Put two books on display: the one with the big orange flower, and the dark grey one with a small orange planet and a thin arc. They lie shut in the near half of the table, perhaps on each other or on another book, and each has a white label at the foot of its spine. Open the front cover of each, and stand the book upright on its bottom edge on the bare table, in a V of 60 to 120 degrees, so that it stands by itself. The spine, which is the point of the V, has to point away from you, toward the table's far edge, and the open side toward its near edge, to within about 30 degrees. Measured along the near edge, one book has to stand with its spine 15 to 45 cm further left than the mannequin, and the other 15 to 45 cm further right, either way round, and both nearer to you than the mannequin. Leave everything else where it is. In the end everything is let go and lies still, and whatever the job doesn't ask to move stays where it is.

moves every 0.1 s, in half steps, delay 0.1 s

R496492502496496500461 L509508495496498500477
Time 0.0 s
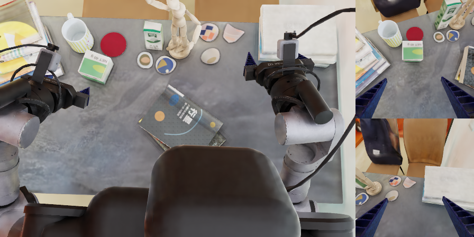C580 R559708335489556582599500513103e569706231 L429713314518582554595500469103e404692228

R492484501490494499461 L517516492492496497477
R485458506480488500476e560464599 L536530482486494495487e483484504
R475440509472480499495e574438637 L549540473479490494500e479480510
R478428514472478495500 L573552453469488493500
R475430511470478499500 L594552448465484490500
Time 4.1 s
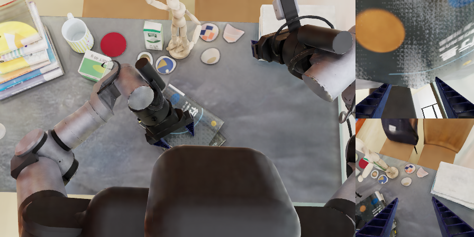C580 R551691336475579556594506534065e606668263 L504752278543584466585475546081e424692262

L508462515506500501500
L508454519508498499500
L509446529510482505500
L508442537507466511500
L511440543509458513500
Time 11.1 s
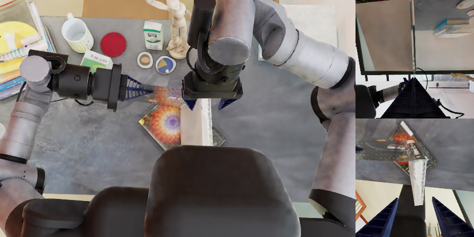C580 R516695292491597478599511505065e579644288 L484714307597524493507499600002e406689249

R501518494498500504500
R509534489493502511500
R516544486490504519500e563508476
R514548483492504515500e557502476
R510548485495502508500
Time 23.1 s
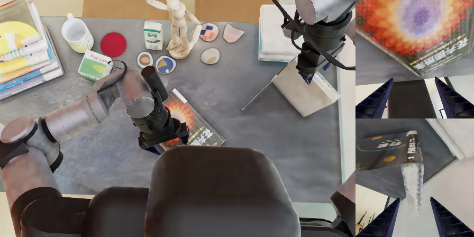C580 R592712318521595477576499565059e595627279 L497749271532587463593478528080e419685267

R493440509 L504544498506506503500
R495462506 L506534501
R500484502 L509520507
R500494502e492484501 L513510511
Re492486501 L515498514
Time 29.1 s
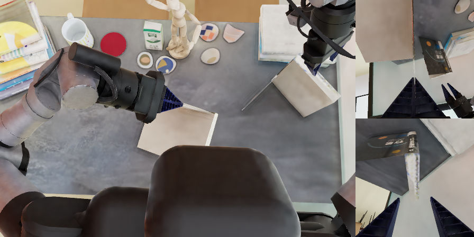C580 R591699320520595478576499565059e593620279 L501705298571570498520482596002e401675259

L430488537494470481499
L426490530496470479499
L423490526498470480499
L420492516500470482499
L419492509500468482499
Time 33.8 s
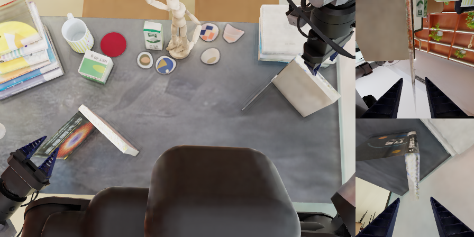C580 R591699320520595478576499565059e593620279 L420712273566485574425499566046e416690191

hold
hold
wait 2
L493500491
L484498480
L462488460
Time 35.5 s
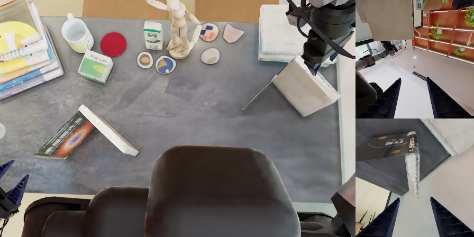C580 R591699320520595478576499565059e593620279 L405703257566485574425499566050e407680187

hold
hold
hold
hold
hold
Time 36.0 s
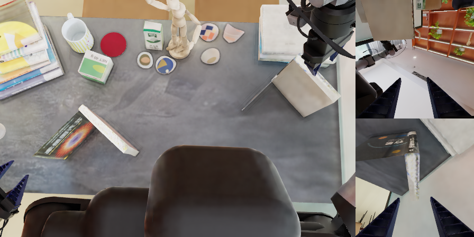C580 R591699320520595478576499565059e593620279 L405703256566485574425499566050e407680186

hold
hold
hold
hold
hold
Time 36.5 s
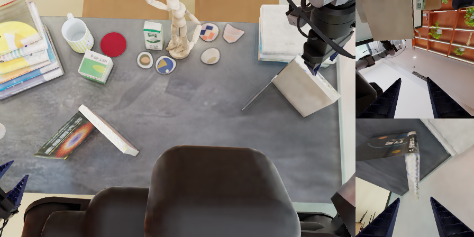C580 R591699320520595478576499565059e593620279 L405703256566485574425499566050e407680186

done
